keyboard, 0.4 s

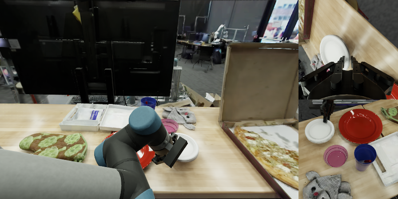R 100 463 415, 37 85 38, -61 53 -60, 19. Camera 535, 2 47 88, 100 -4 0

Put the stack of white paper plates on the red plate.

> a85 r1 w7 k2 j2 x19
